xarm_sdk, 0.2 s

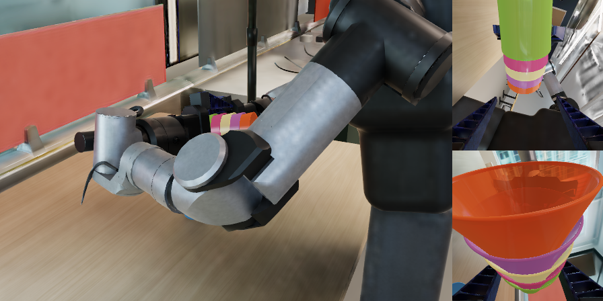R 384 -34 228, 24 97 4, 23 -10 97, 72. L 304 13 260, -28 -95 -16, 24 -23 94, 98. Camera -108 927 618, 39 -84 -37, -91 -42 0
right.set_servo_cartesian([384.4, -34.3, 227.5, 87.3, -14.4, 166.7])
right.set_gripper_position(596)
left.set_servo_cartesian([303.7, 12.7, 260.3, 99.4, 17.0, -13.8])
left.set_gripper_position(807)

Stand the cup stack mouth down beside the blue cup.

right.set_servo_cartesian([383.6, -33.8, 227.3, 87.4, -14.7, 166.9])
right.set_gripper_position(259)
left.set_servo_cartesian([302.4, 11.0, 260.2, 99.3, 17.1, -14.0])
left.set_gripper_position(813)
